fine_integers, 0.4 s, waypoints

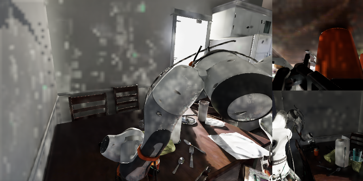R 484 41 45, -28 -70 -66, 93 -37 -1, 88. Camera 200 573 604, 59 -77 -23, -79 -61 1
48431,4118,4456,20727,14164,-9428,8780

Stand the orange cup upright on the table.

48684,3898,10336,21550,16115,-7011,8797
